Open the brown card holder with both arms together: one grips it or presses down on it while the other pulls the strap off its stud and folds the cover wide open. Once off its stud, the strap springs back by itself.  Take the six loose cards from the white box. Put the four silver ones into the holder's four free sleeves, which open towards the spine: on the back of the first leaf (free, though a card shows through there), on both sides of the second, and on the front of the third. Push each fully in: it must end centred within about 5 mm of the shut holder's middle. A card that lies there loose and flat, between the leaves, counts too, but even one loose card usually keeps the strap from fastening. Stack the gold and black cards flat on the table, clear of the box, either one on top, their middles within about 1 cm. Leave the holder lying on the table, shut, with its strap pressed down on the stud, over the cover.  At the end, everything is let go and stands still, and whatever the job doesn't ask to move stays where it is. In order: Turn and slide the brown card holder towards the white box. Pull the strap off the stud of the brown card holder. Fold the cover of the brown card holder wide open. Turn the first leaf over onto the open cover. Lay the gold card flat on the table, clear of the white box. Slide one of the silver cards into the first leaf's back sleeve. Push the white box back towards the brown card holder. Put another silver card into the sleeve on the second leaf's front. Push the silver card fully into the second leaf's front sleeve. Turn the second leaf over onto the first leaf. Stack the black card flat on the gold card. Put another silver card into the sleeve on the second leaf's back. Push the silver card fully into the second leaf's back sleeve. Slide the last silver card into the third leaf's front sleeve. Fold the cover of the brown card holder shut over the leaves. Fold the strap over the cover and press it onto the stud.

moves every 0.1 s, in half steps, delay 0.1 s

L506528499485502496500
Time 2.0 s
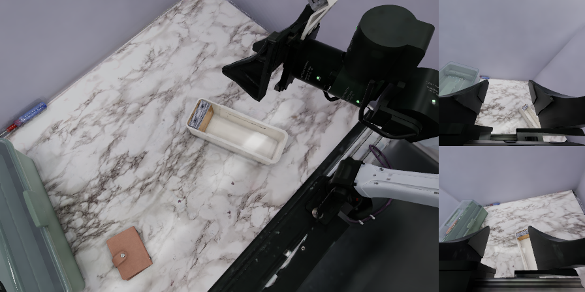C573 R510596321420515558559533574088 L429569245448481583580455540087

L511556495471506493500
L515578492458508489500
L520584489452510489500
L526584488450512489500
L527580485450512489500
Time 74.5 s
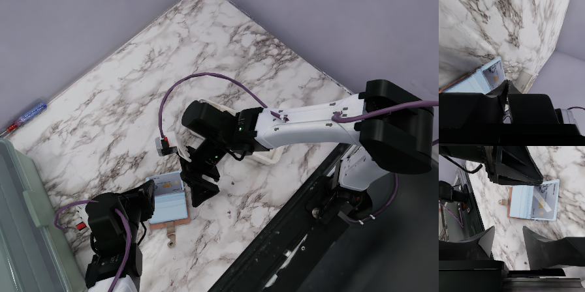C573 R481670273437553444475555580064 L456674280486571569487430570000

R506498499 L500540500477498497500
R505504497 L501538496479498499500
R504506499 L502538493481498498500
R502506500 L501536498481498498500
L500536500481498498500
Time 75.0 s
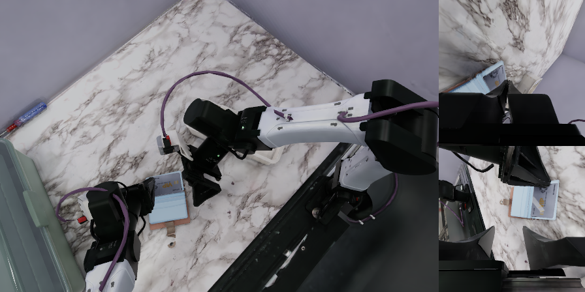C573 R482669273437553443474555579064 L455678283487576564485435575000

L501532498484498500500
L502528493485498499500
L503526489486498501500
L503524489488498501500
L503522489488498501500
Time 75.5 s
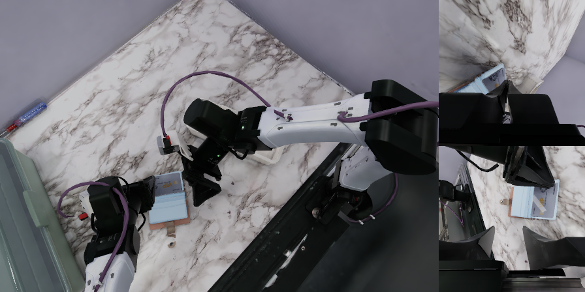C573 R482669273437553443474555579064 L455680284487578562485437576000

L503522489488498501500
L502518491490498500500
L501512494492498500500
L499506496
hold
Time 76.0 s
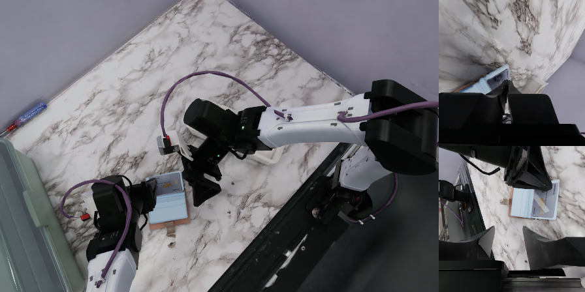C573 R482669273437553443474555579064 L456682283487581557485441580000

hold
hold
hold
hold
R503492528493526487460 L504462483
R505482556488552474460 L508426463502502501500
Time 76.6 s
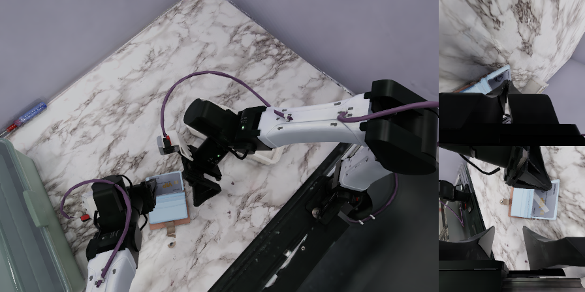C573 R482669273437553443475555579059 L455683282486581557484442580000

R508472584483576463460 L504396450497524513500
R509460599481590457474 L498370443496544526500
R511458598480594453478 L492380442489564538500
R511460598478598450492 L490404443481578542500
R508464601478598450500 L492428434473584543500
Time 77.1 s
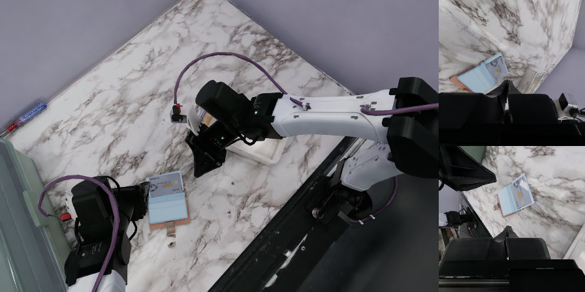C573 R484666287430562465519563575000 L455664277486580558504442581000

R511466604478600450500 L495440429472588544500
R515476603480602449500 L497440429472590546500
R519488602479602447500 L496438431474590545500
R521504602479602447500 L494436433474590545500
R525522603476602444500 L492436434474590545500
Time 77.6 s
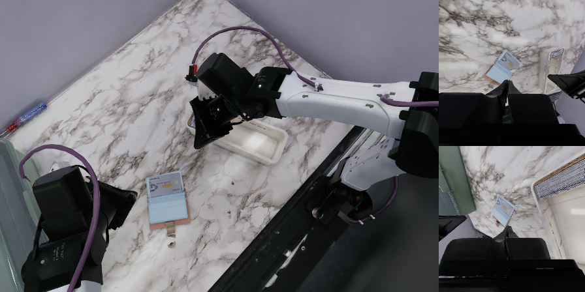C573 R486661305437578494569559542000 L452651270489584552555462574000

R529534602476602444500 L490442434472590544500
R531532602478604444500 L488448435470590544500
R533528601479602446500 L488454435468588545500
R535524601481602445500 L488454435468588545500
R534528572487578456500 L489472445473566533500
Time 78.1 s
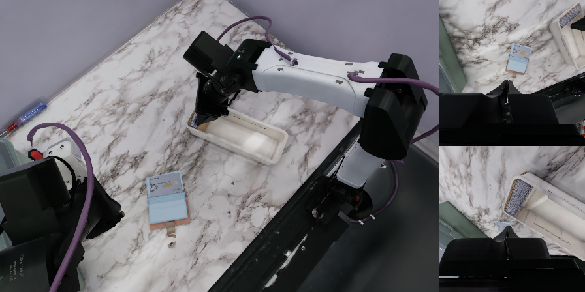C573 R488666322464593509592537489000 L450636262490587548591488540000

R535532541492552467500 L494490460480544521500
R533526510497528478500 L499508471484526510500
R526516506501516485500 L502512481488514503500
R522514505503512487500 L502510489492510502500
R520514505503510487500 L502508493496508501500
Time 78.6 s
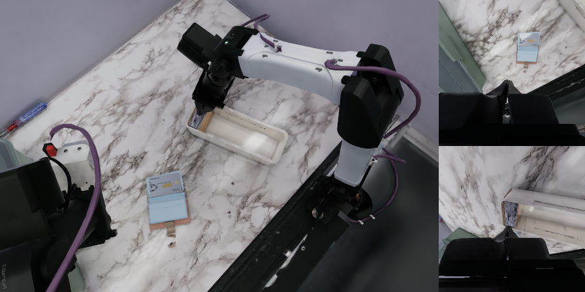C573 R490669328477597510590525465000 L448633257490590542598502520000

R518510506503508489500 L501504496
R517510504503508489500 L501504498
R517510504503506489500 L503504497
R517510504503506489500 L503504497
R515508504502506489500 L504504499
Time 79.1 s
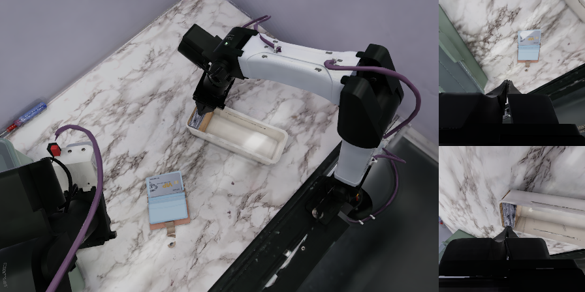C573 R491670329478597511590524463000 L448634256490590542598503517000

R513506501500504492500 L501502498
R508504500501502494500 L502502500
R504502499
hold
hold
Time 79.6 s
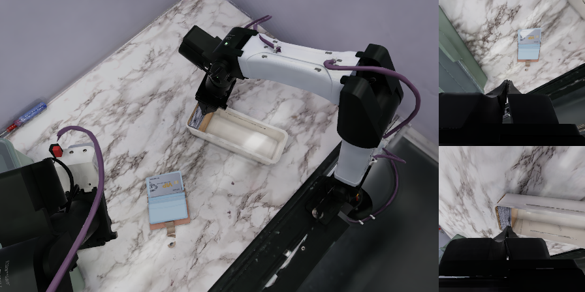C573 R493671329483598513590521461000 L448635256490591541599503517000

L500496502
R496498501 L500496502
R496496501 L500496502
R496496501 L500496502
R496496501 L500496502
R496496501 L500496500
R496496501 L498496500
R496496501 L498496500
R496498501 L498496500
R496498501 L498496500
R496496501 L500496500
R496498501 L500496500
R496498501
R496504501
R496510501
R497514503
R498520500
R500526498
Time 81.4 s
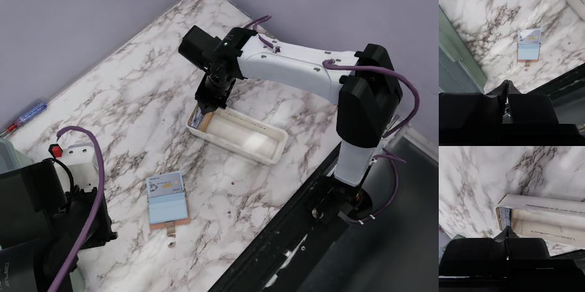C573 R492671330483598514590521461000 L448634256490591541598503517000

R503528495
R507526494
R509524494
R509520494
R508520492
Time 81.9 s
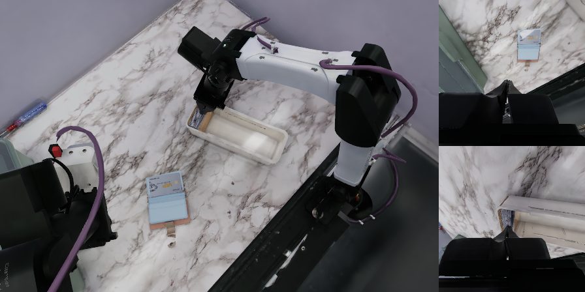C573 R491672331481597514589523461000 L448634256490591541598503517000

R510520491
R510518491
R505510495
hold
hold
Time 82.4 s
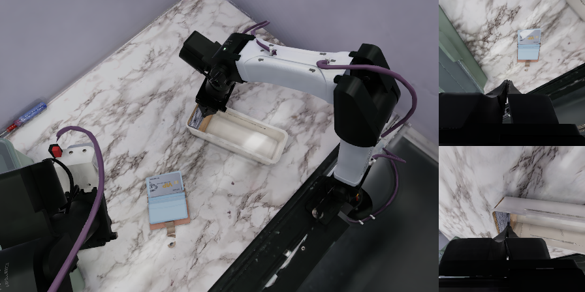C573 R493674330483598513590521461000 L448634256490591541598503517000

hold
R500504500
R502510500
R502514500
R503512497
R500504500
R500502500
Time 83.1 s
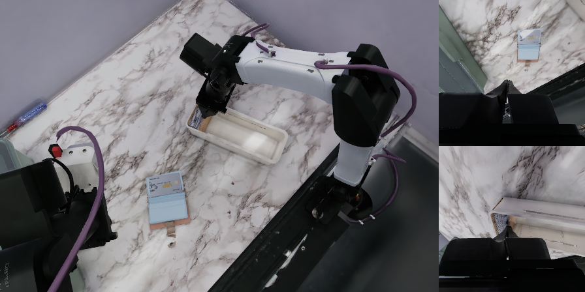C573 R493676329483598513590521461000 L448634256490590541598503517000

hold
R500504500
R500506500
R500506500
R500506500
R500506500
R500504500
R500504500
R500504500
R502504500
R502506500
R506504499
R509504496
R517506492
R524506488
R531506484
R537506481497500495500
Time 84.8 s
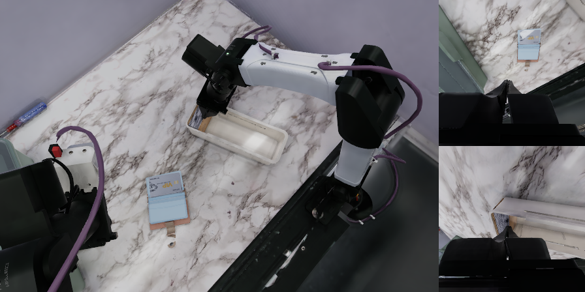C573 R493676329480597515589524461000 L448634256490590541598503517000

R538498480494500493500
R540492480494500491500
R538478480494498491500
R538462480496498491500
R534462486511504487522
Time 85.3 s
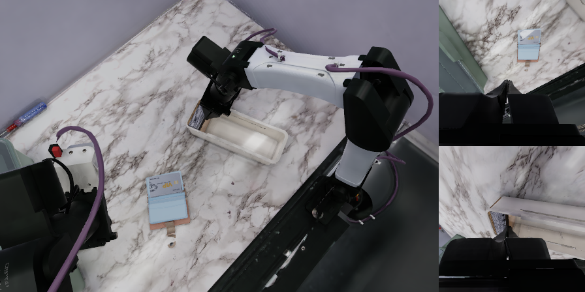C573 R495676328480597514589524461000 L448634256490590541598503517000

R523460492528510487522
R513460501544516487520
R511466502552520485500
R508472508558524486500
R509472520561526487500
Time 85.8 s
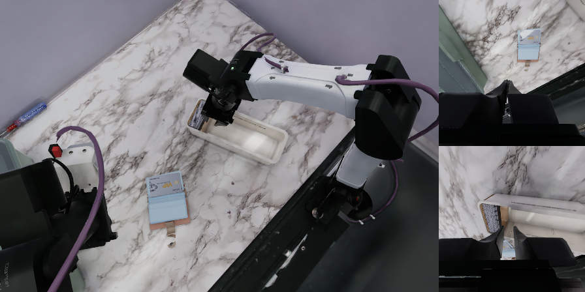C573 R498674324489596527591520463022 L448634256490590541598503517000

R509468529566528490500
R508462531566528492500
R508460531553524497500
R507462529537520499500
R511468528525516502500
